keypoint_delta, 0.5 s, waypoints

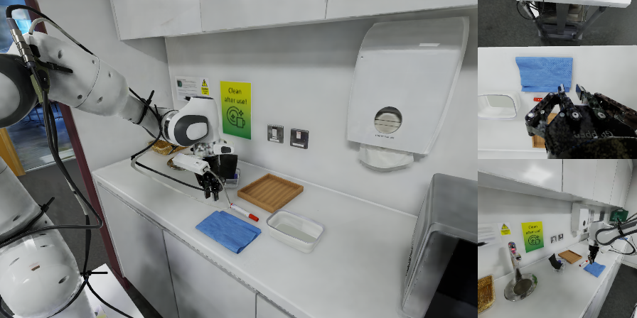R -106 463 714, 1 100 -3, -77 3 64, 34. Camera 569, -1 41 91, 100 2 0

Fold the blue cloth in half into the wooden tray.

R509500503500501503494499509
